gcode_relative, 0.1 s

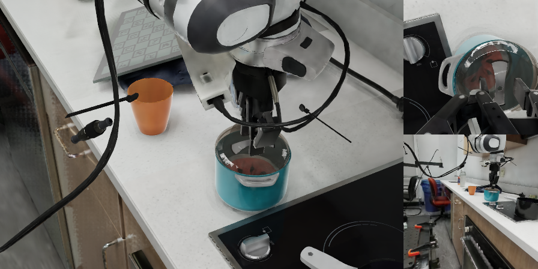R 637 144 106, 5 14 -99, 23 96 15, 37. Camera 217 -478 683, 38 70 -61, 88 -48 0

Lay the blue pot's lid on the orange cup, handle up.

G91 G1 X0.0 Y0.0 Z0.0 A0.0 B0.0 C0.0 S0.1
